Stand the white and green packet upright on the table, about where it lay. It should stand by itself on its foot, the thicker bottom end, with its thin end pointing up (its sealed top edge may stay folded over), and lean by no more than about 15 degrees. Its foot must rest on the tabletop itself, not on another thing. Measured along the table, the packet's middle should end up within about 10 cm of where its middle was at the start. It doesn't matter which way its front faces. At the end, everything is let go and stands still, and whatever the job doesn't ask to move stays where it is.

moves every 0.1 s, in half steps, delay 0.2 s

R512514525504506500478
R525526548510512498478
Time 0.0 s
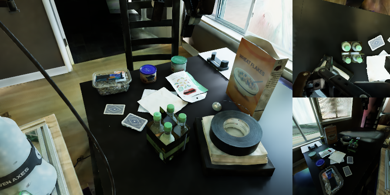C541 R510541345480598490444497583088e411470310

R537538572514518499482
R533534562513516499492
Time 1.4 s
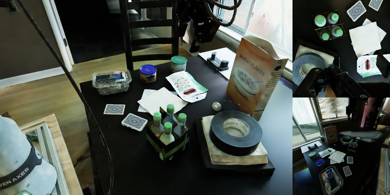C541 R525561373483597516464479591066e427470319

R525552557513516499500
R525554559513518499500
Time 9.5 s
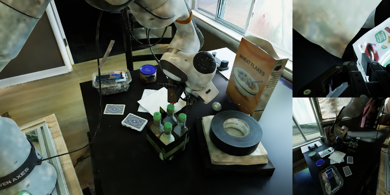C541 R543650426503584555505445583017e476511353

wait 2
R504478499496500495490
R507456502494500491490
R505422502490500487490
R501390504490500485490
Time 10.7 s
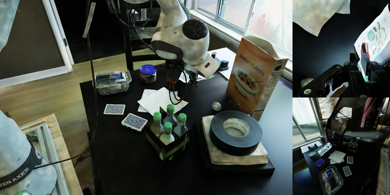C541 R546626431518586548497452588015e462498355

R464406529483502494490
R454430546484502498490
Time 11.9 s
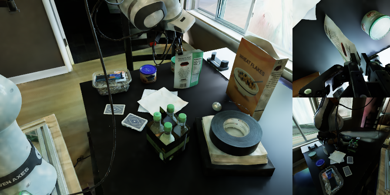C541 R533608452529590533495467594015e440492366

R496500517493500503490
R495500515494500502490
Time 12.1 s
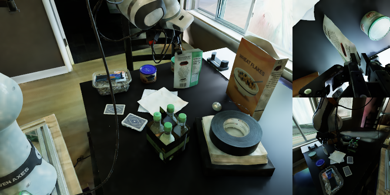C541 R533607454529590532495468595015e439493367

R496498512493500503490
R494498513493500503490
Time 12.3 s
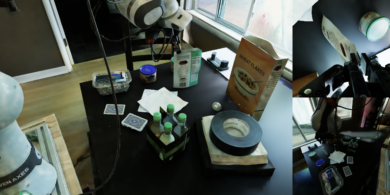C541 R532608455529590532495468595015e439494368

R494498513493500503490
R495500510494500502490
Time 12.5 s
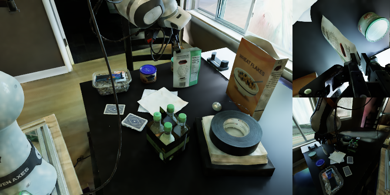C541 R532607456530590531495469595015e438494369

R500500504495500504490
R502500499495500504490
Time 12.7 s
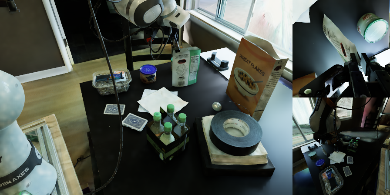C541 R531607458530590531495470595015e437494370

R505500496495500504490
R504498494495500504490
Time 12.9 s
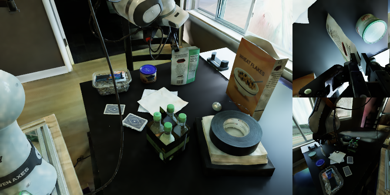C541 R531608458530590531495470595015e437495370

R504498494495500504490
R503498497
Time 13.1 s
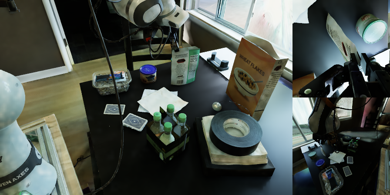C541 R531608458530591530495470595015e437495370

hold
hold
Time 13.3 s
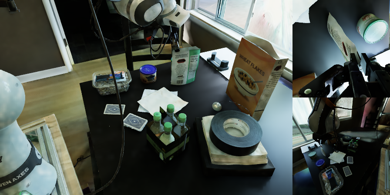C541 R531607458529591529495471596015e437495370

hold
hold
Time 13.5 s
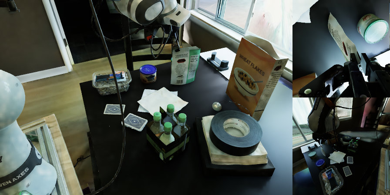C541 R531607458528591529495471596015e437495370

hold
hold
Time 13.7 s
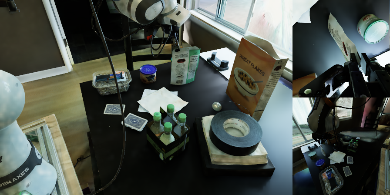C541 R531607458528592528495472596015e437495370

hold
R499508498
R499514498
R500514500500500500540
R500512500500500500540
R500512500500500500540
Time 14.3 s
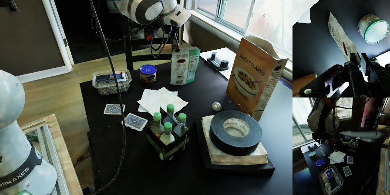C541 R531607458528592528495472596016e437495370

R500510500500500500536
R501506502502500499527
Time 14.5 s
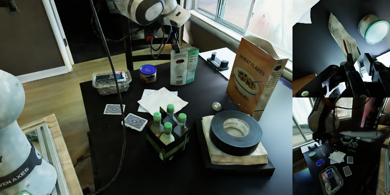C541 R531608457528592528495472596040e438495371

R501504502502500499517
R501502502502500499508
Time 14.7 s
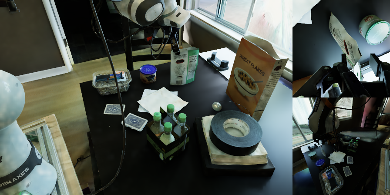C541 R531609457528592528495472596054e438495371

hold
hold
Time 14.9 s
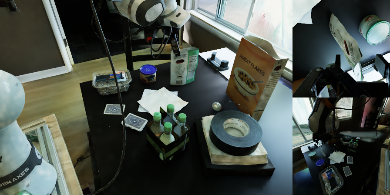C541 R531609457528592528496473596062e438495371

hold
hold
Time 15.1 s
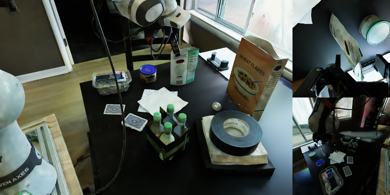C541 R531609457528592528496472596062e438495371

hold
hold
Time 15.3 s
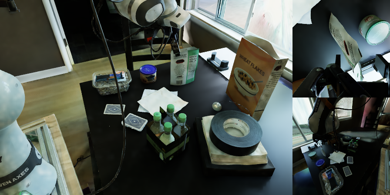C541 R531609458528592528496472596062e438496371

hold
R493484494
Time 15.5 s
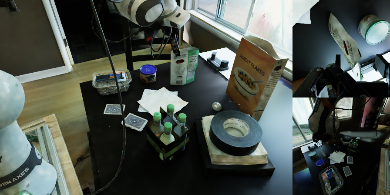C541 R531609458529592528495472596062e438496371

R489468487
R479436478
R468408467
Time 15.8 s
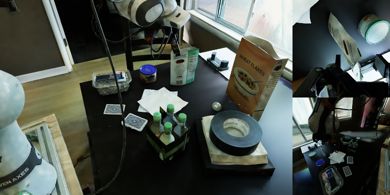C541 R531608458529591529495471596062e438495371

R454386454
R441378444498500505500
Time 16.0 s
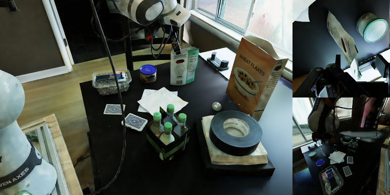C541 R532604458530590530495470595062e437493369

R443412447497502508500
R451448453497502510500
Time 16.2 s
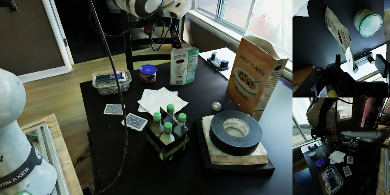C541 R531595457532590530494470595062e434489365

R462484459495502509500
R472502466494500507500
